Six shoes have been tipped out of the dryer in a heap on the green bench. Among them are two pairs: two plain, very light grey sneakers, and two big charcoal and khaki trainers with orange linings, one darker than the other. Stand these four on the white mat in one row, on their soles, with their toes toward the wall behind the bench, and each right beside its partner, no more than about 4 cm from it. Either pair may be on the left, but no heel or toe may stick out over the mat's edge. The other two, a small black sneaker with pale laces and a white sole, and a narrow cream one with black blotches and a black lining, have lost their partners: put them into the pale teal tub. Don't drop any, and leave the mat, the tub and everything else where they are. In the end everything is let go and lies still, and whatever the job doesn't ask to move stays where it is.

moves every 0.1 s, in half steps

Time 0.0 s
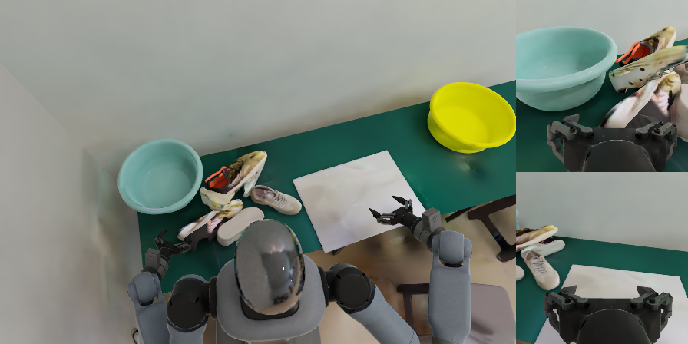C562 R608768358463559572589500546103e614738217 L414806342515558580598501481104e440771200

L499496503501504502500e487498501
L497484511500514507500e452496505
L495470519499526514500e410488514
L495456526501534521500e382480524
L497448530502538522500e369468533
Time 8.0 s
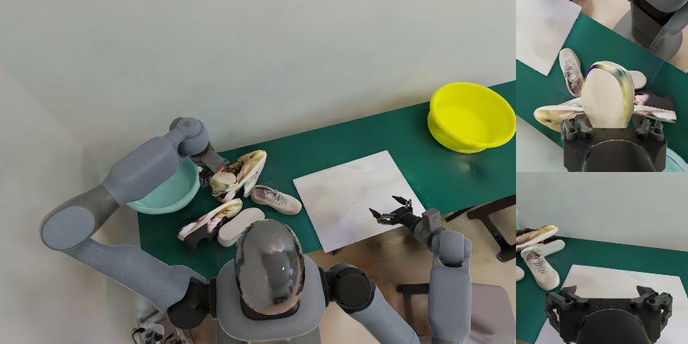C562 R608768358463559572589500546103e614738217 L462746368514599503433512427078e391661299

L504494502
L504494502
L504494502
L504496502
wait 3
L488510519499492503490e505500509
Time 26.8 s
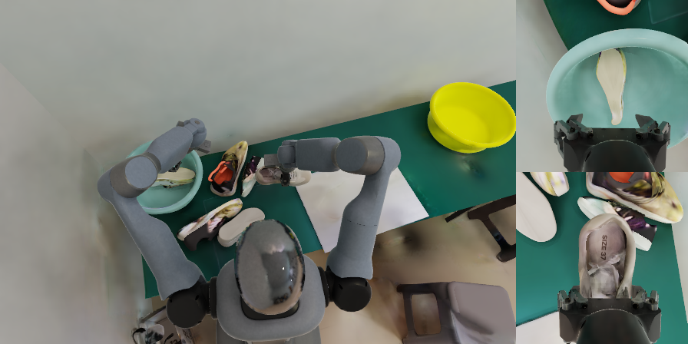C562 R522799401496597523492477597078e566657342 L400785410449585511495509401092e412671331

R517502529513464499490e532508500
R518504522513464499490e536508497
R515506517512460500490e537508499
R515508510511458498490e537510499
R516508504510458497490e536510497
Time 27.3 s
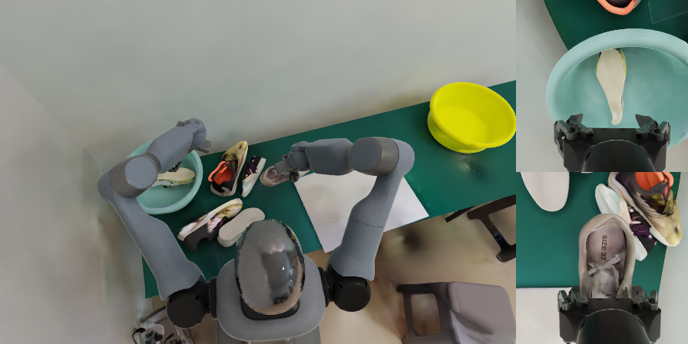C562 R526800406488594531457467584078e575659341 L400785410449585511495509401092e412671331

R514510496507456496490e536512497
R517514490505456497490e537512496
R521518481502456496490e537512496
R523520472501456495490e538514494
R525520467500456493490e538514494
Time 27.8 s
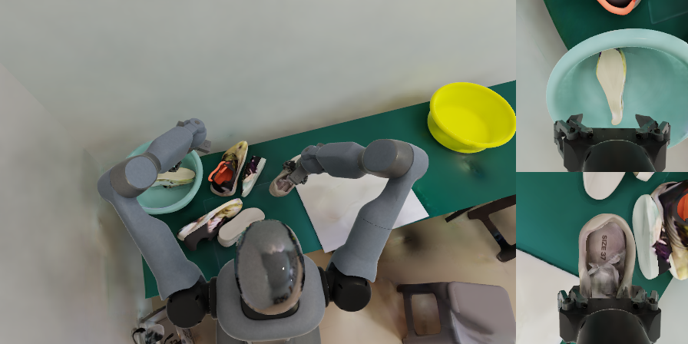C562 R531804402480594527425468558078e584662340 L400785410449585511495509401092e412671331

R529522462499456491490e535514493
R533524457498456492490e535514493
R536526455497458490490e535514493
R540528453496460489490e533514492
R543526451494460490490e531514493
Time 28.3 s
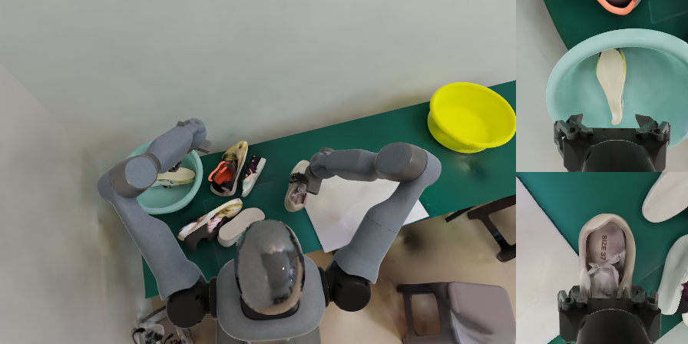C562 R540810391481597517405477523078e592665338 L400785410449585511495509401092e412671331

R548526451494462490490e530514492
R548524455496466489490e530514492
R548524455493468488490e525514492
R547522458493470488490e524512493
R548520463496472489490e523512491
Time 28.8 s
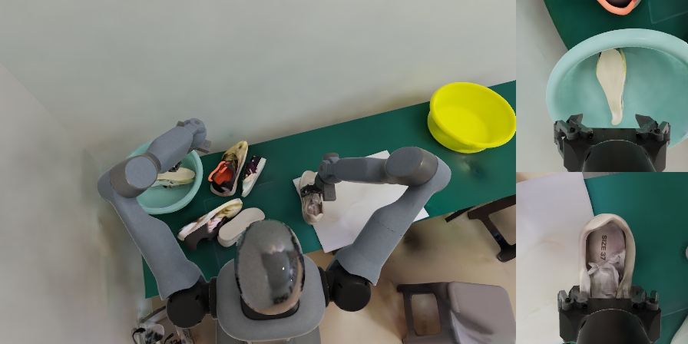C562 R554816381489599507401489493078e599668336 L400785410449585511495509401092e412671331

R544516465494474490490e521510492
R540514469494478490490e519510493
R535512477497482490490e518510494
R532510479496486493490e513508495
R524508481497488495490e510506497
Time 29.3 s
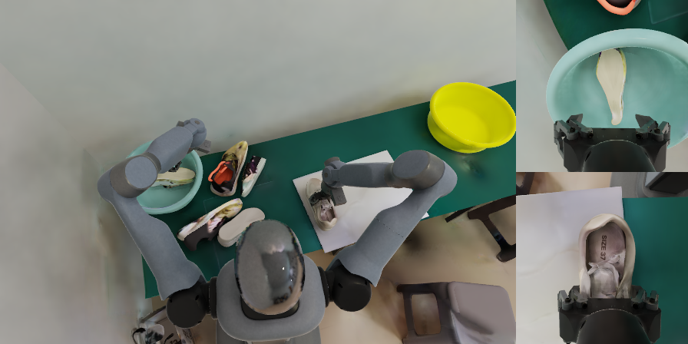C562 R564819374497600502403498476078e603670335 L400785410449585511495509401092e412671331

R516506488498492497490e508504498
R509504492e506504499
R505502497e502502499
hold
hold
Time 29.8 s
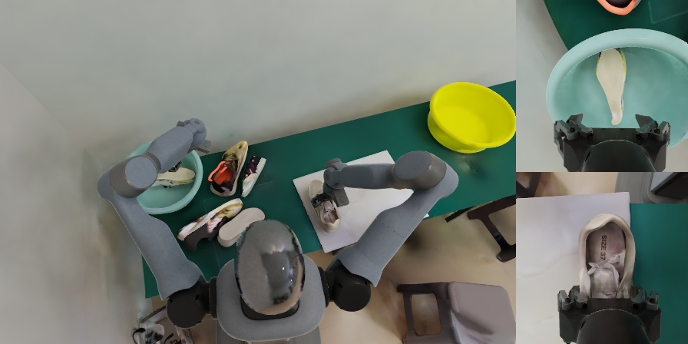C562 R566819373498600501403498474078e604672334 L400785410449585511495509401092e412671331

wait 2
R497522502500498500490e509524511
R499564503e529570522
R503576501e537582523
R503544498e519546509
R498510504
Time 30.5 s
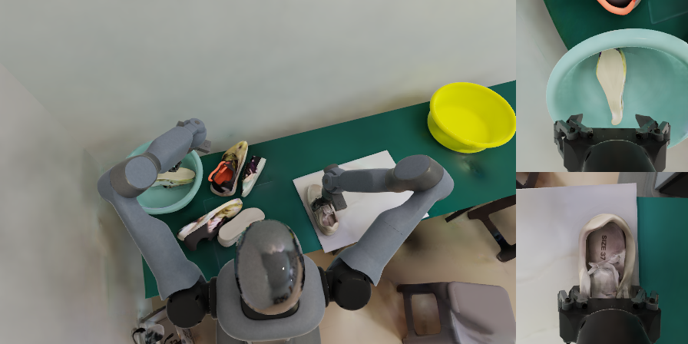C562 R566830373498600500404498473078e609682338 L400785410449585511495509401092e412671331

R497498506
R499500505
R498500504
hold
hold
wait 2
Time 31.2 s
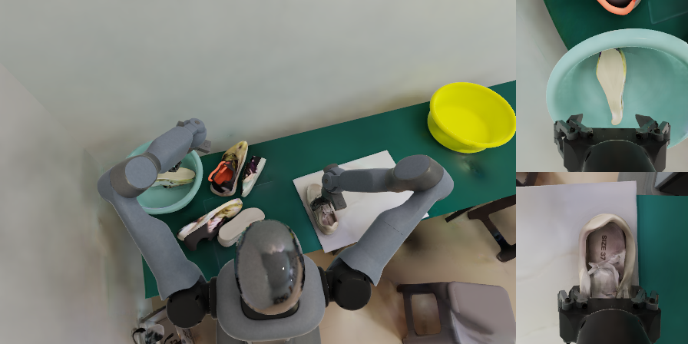C562 R566830373498600501404498473078e609683338 L400785410449585511495509401092e412671331

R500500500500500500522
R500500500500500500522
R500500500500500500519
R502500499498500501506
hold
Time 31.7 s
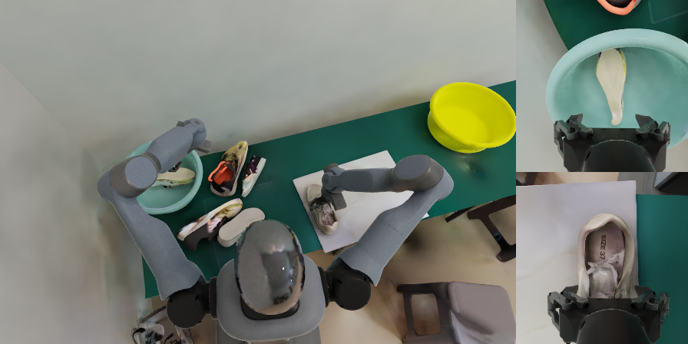C562 R566830374498600501404498473098e609682337 L400785410449585511495509401092e412671331

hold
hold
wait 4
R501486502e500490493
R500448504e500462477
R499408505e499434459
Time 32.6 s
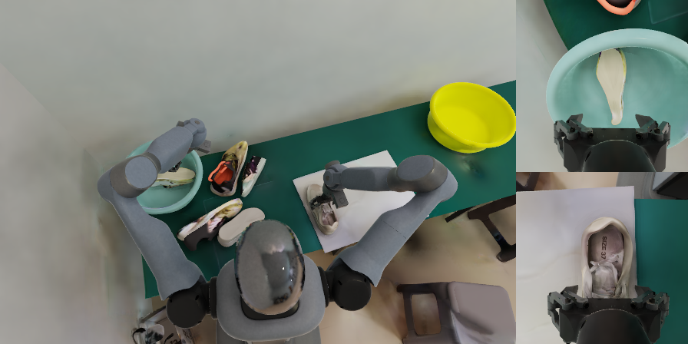C562 R566823374498600500404498473098e609678335 L400785410449585511495509401092e412671331

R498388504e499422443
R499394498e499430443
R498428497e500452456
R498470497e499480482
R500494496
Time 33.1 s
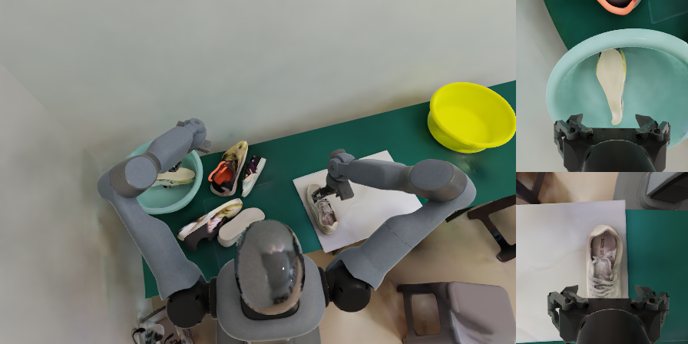C562 R566806374497600500404498473098e609666325 L400785410449585511495509401092e412671331

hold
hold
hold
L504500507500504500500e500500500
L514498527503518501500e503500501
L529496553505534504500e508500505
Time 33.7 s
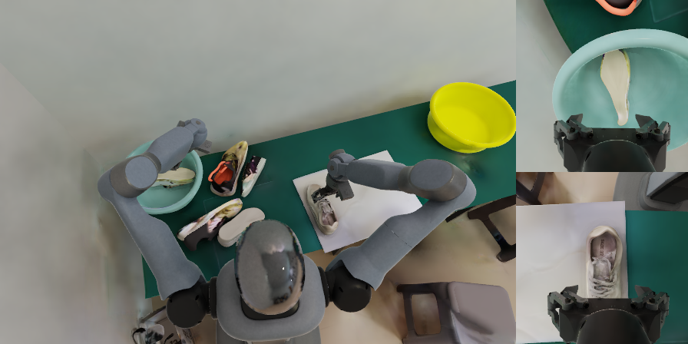C562 R566806373497600500404498473098e609666325 L401785413449585514490510401092e412671331

L552494569503550505500e511502507
L581496582503566505500e515502510
L606500586501576506500e518502510
L635504576499582505500e520504514
L657510558496588505500e522504513
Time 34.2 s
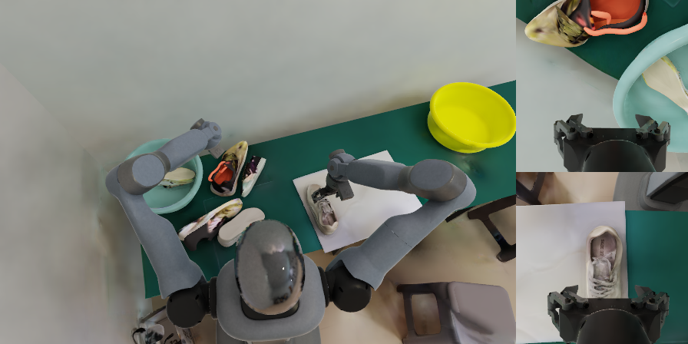C562 R566806373498600500404498473098e609666325 L428783435466582547428509432092e417671334

L672518531491590505500e522502513
L676526498485590506500e524504514
L670532469481586507500e524504514
L653536444479580508500e522504513
L631538427477574509500e521506511
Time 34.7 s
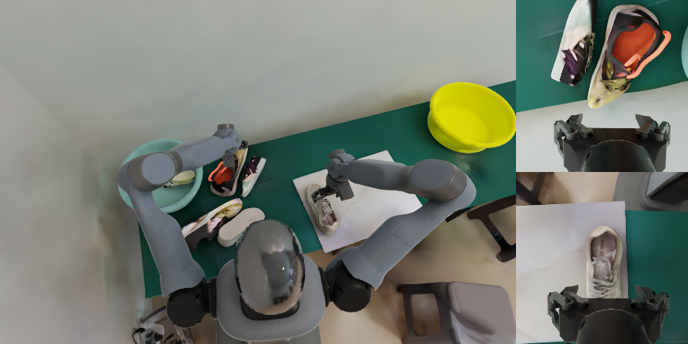C562 R566806373498600500404498473098e609666325 L470790431500588547400498503092e423672337

L604538417476564510500e518506510
L576532420478552510500e517504509
L553526429481542511500e514504508
L532518444486532508500e509502504
L518510468491518505500e504502502
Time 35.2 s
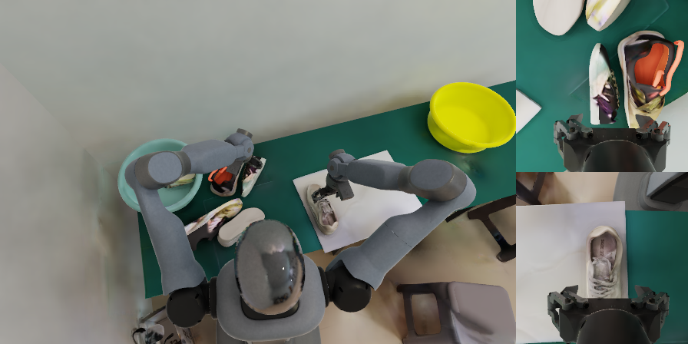C562 R566806373498600500404498473098e609666325 L485797413508595530410494542092e426673339

L506504487497506502500e503500501
hold
hold
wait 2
L501522506
L503544512503498501500
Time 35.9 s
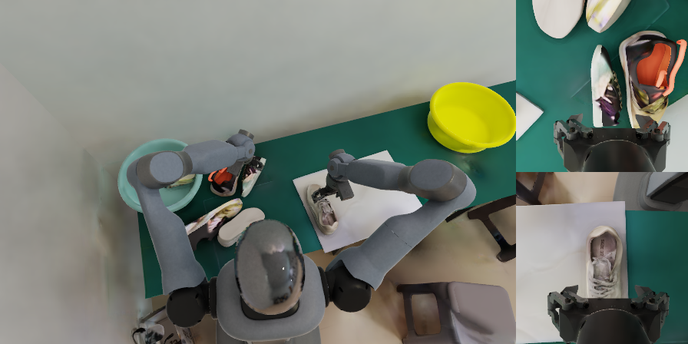C562 R566806373498600500404498473098e609666325 L486799413508595530410494544092e427674340

L501566513
L501572518503498501500e498562529
L501548513e489550521
L502546511
L503552521503498501500
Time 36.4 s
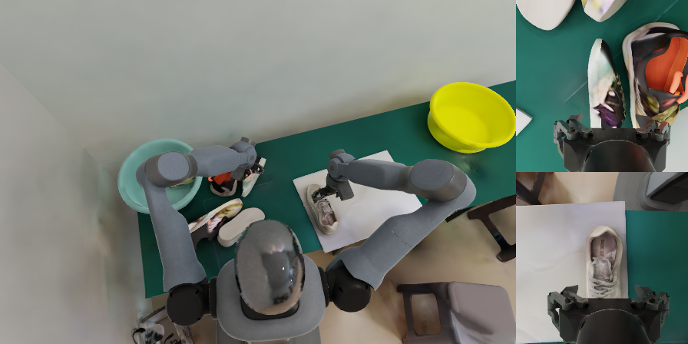C562 R566806373498600500404498473098e609666325 L486813417507595532410492543092e428686346

L504566519
L501560518e498564520
L499548522e488562514
L501546518
L504532514
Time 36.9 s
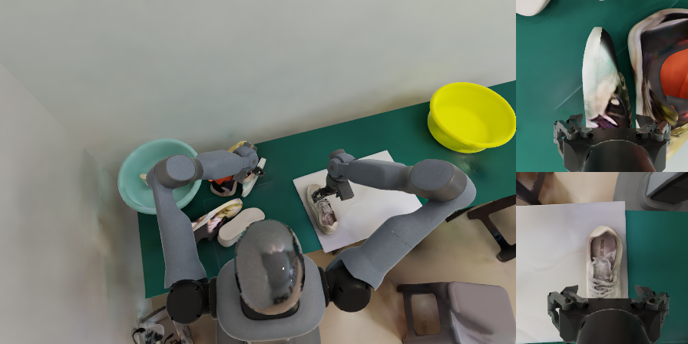C562 R566806373498600500404498473098e609666325 L487827421506595532410492542092e429698350

L502524511
L498512508502500499460e492522502
L498506504502500499460e488516500
L500502500500500500460
L501502497500500500460
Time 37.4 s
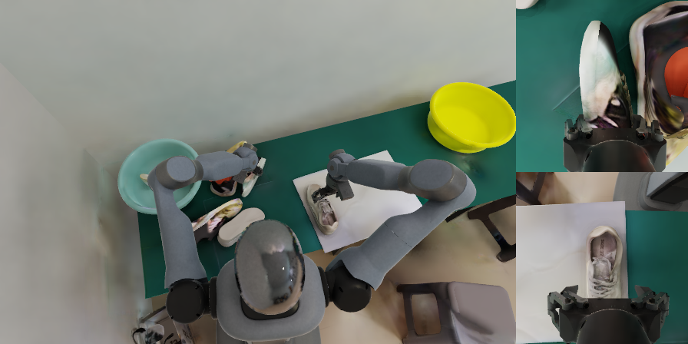C562 R566806373498600500404498473098e609666325 L487829422507594533410492542070e429702351

L499502498500500500460
L499502498500500500460
L499490498
L499478498
L500456500
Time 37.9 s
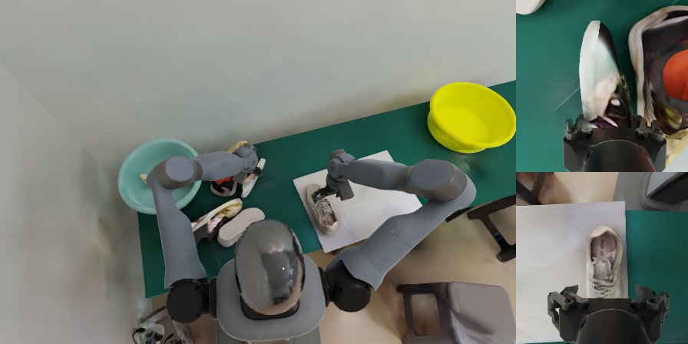C562 R566806373498600500404498473098e609666325 L487827421507595532410492543070e428700350

L502436508
L502420508
L503412505e481456483
L503404505e483452480
L503402505
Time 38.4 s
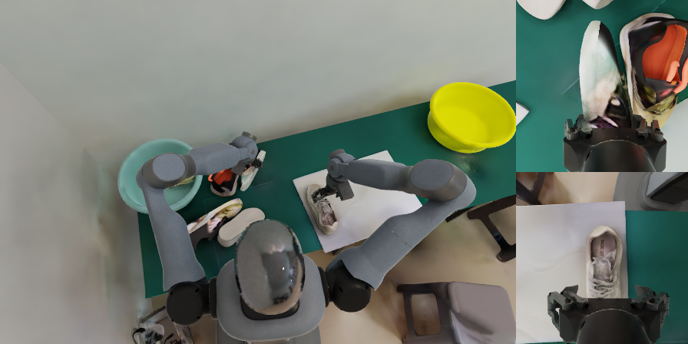C562 R566806373498600500404498473098e609666325 L487808421507595532410492543070e424690346

L503410505
L501422506
L502456503
L500480504
L499496503
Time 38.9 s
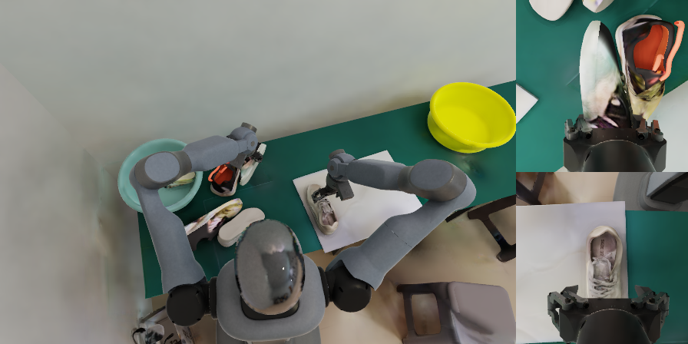C562 R566806373498600500404498473098e609666325 L487796422507594532410492543069e423683343

L499496503
L499496503
L499496503
L499496503
L501496502
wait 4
L485494509502494499490e494498497
L436474533508476498490e472488484
L366450561517454497490e443478466
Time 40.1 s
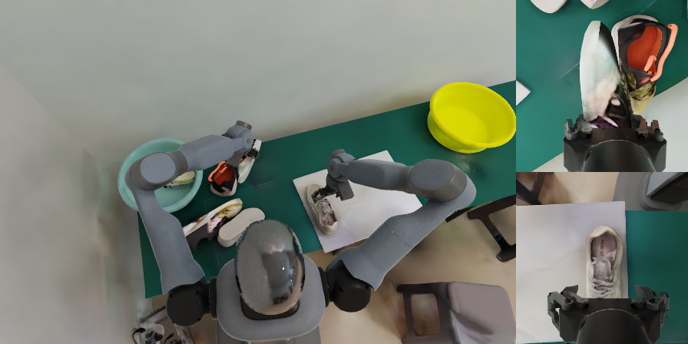C562 R566806373498600500404498473098e609666325 L479792426504593537405492531069e418681340

L299430568523432496490e416472445
L249422546524414493490e401470426
L213426505522402490490e392474408
L203442450514394489490e391484397
L222468395505392485490e398496391
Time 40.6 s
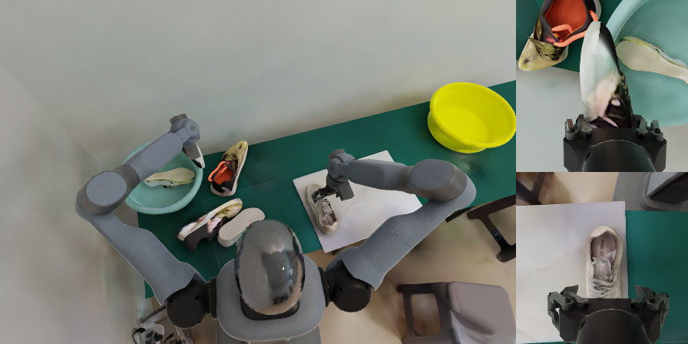C562 R566806373498600500404498473098e609666325 L410775427474586543415501447069e394676320

L272494354498396480490e408508392
L327516333491406477490e421518398
L392528341486422476490e440522415
L441528372485444479490e458520437
L473518423492468486490e477512460
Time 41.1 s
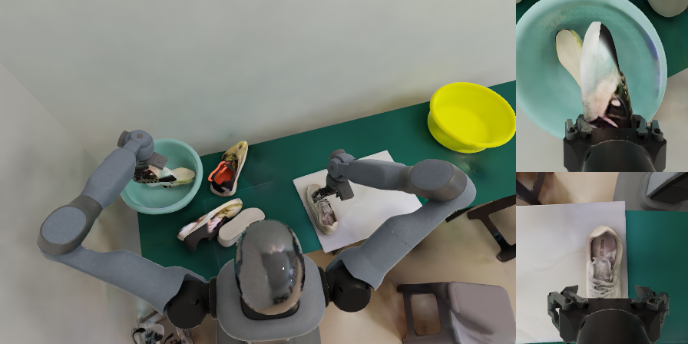C562 R566806373498600500404498473098e609666325 L376779391470595513472504404069e377680298

L490508471497488495490e490504483
L501502495
hold
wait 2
L500528500
L500554500
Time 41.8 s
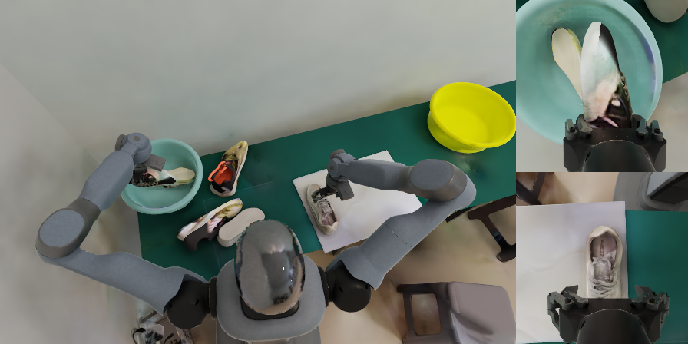C562 R566806373498600500404498473098e609666325 L376782389471595512475504403069e376681297

L498572497501500502490
L498576497
L500558496e505510520
L500558496e506510522
L500564500
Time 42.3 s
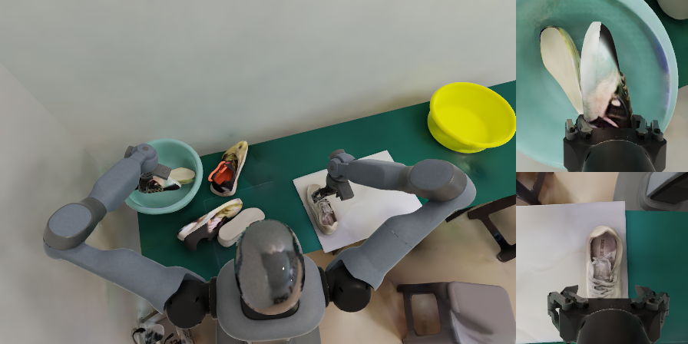C562 R566806373498600500404498473098e609666325 L376798389471595513475505403069e377685302

L497552495
L495548499
L494556506
L496544498
L496538498
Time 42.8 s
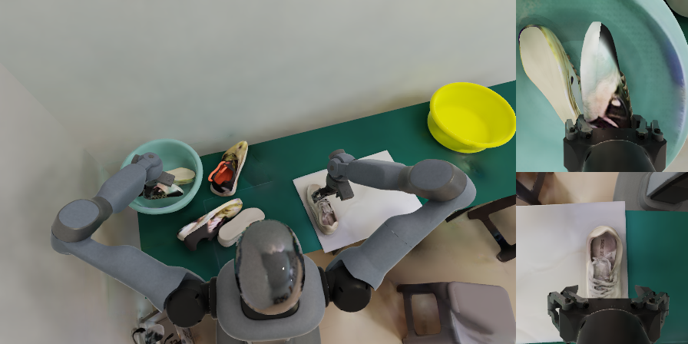C562 R566806373498600500404498473098e609666325 L376811388471595512475504403069e377690306

L496538505
L497544499
L497524502
L498518504
L498520504
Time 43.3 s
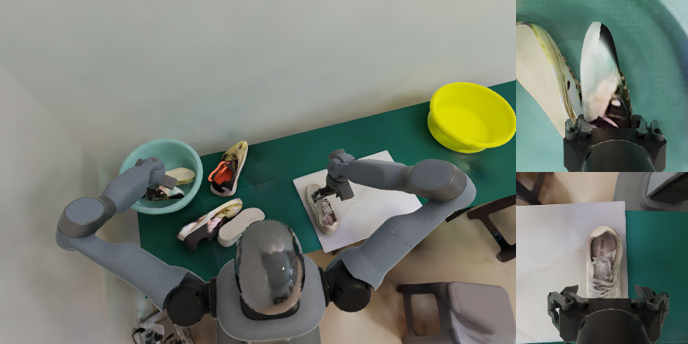C562 R566806373498600500404498473098e609666325 L376818388471595512475504403069e378693309

L498522501
L498516501
L498512504
L498508504
L498508504
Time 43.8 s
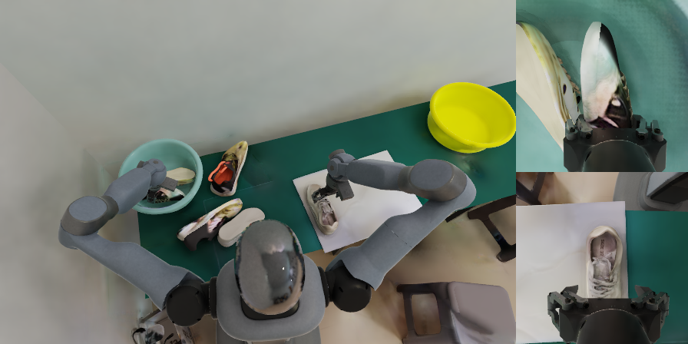C562 R566806373498600500404498473098e609666325 L376822388471595512475504403069e378694311

L498510504
L498514501
L498510501
L498504501
hold
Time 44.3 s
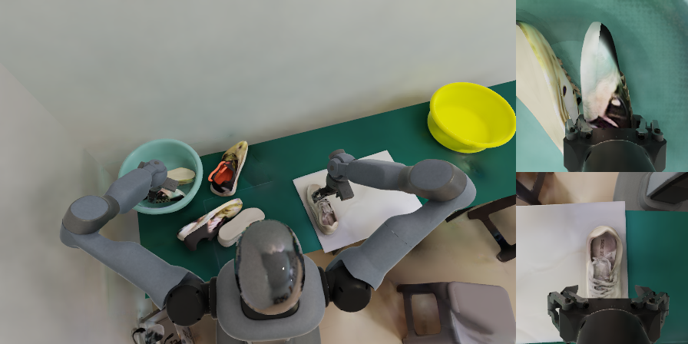C562 R566806373498600500404498473098e609666325 L376823389471595512475505403069e378695312

hold
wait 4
L497502499500498500516
L497502499498498501516
L499502498499500503514
hold
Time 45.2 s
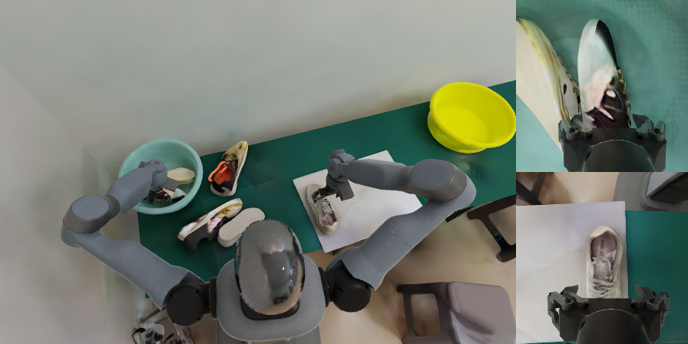C562 R566806373498600500404498473098e609666325 L375824389470595512475504403084e378695312

L503500498
hold
hold
L505484497
L511466496
L518448494
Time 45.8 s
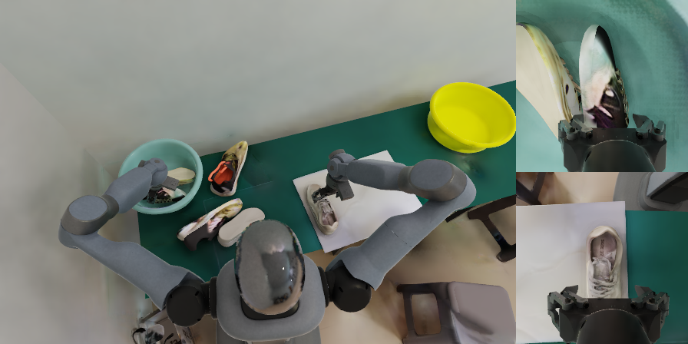C562 R566806373498600500404498473098e609666325 L377819388470595512475504403084e378693310

L518442492
L516428495
L513420495
L511404498
L508396498
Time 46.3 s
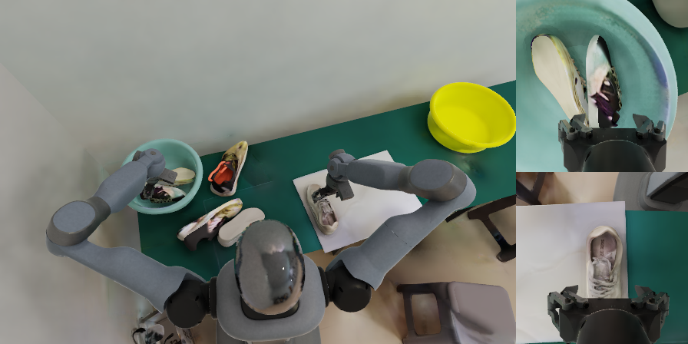C562 R566806373498600500404498473098e609666325 L380799386470595511475504403084e377685303

L507400500
L505412501
L505452501
L504484502
hold
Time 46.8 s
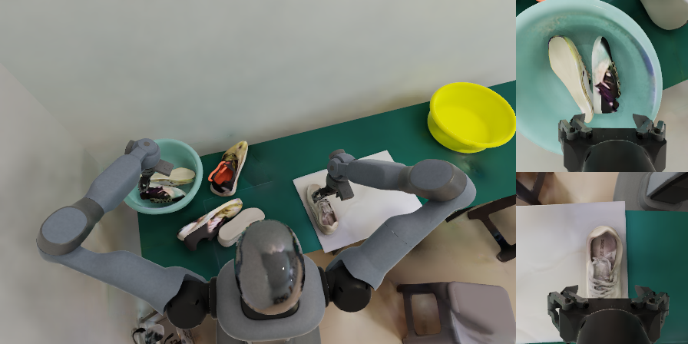C562 R566806373498600500404498473098e610667324 L381785387470595512475504403084e377680298

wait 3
R510490557517504501500e522514490
R548458676553520503500e566546463
R601416757579538504500e595576441
R609412708566538505500e577568445
R558452591530520503500e535532472
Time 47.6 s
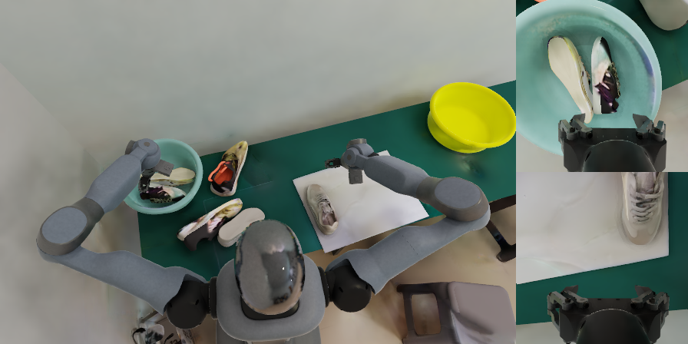C562 R583793413501590543400504494098e623678316 L381785386470595512475504403084e377680298

R513486522505506501500
R498498504
hold
hold
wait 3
L512496509501508502500e503496505
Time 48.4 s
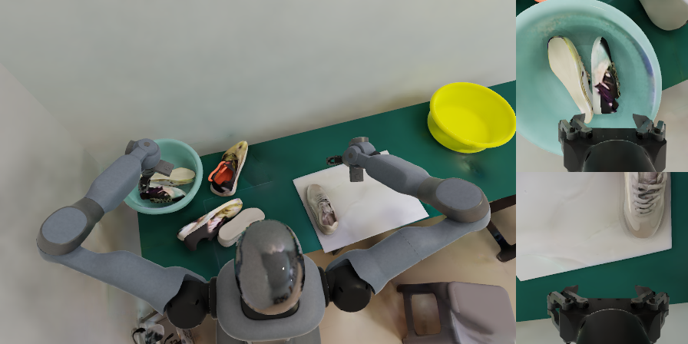C562 R583792415501590544400503495098e624678315 L381785386470595512474504403084e378679299

L549490532501532506500e518484522
L606484558501566513500e539468547
L670488564498594520500e561456568
L724504542491616524500e583452581
L762528496481630523500e599454585
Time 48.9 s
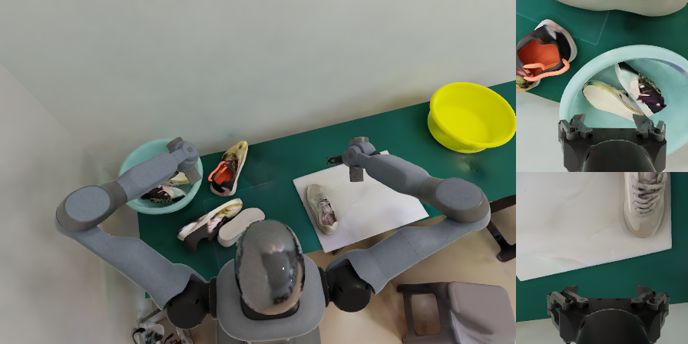C562 R583792415501590544400503495098e624678316 L419784398472591532415492448084e392671313

L772554434471636522500e611458585
L752574372463636524500e621466579
L704582323457628525500e622476569
L646578302455614526500e616486559
L587562314460594526500e602494547
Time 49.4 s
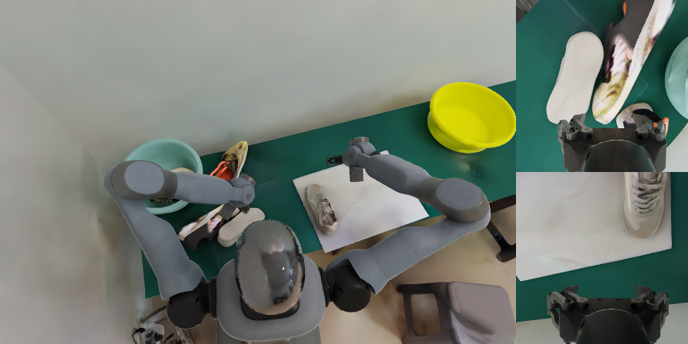C562 R583792415501590544400503495098e624678316 L471801363484596522423474558084e420664330

L543542349467570522500e579498532
L517522406480542514500e550500517
L506508464493516504500e520500507
L502502492
hold
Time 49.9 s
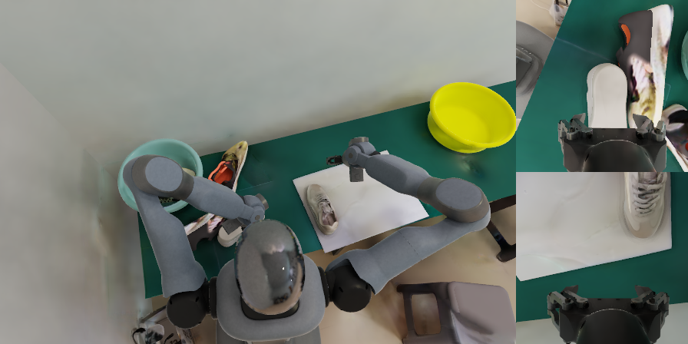C562 R583792415501590544400503495098e624678316 L474805346481597515442477578084e429664334

hold
hold
hold
L496512500498500497512
L487526501499502494512
L484542500496500493516
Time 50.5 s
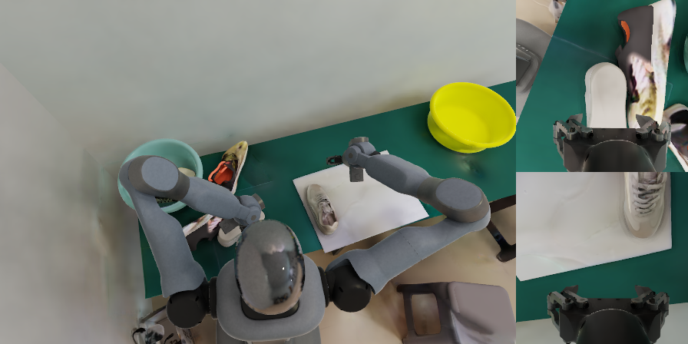C562 R583792415501590544400503495098e624678316 L473809347484598514442479579095e426666335

L485548498496500493510
L489550504498500497506
L491548505
L494544506
L494538506e493540520
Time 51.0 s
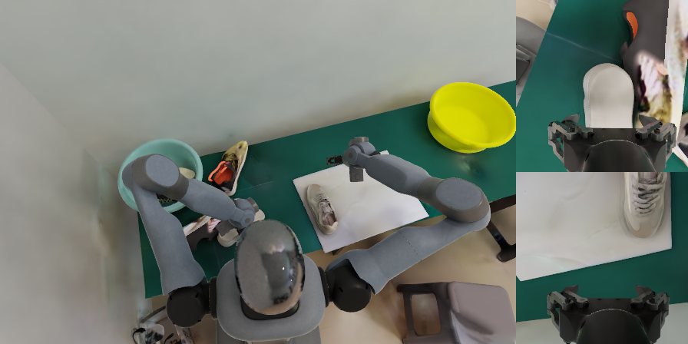C562 R583792415501590544400503495098e624678316 L470820348487598513442482580103e423676340

L497530506e490534515
L499522505
L499510505500498500460
L499504505500498500460
L500500504502500499460
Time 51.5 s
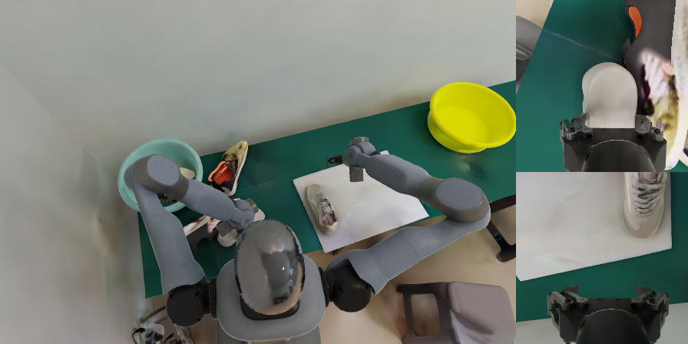C562 R583792415501590544400503495098e624678316 L470824348487598513442482579080e422680342

L501500502502500499460
L501502502500500500460
L501502502500500500460
L501488502
L501476502
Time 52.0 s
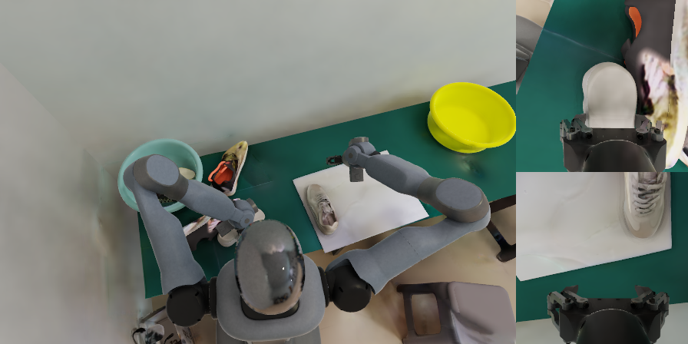C562 R583792415501590544400503495098e624678316 L470823348487598513442482579077e422679341

L499456503
L500442504500500500460
L503424505502500499460
L505414504502500499460
L505420504502500499460e504424444
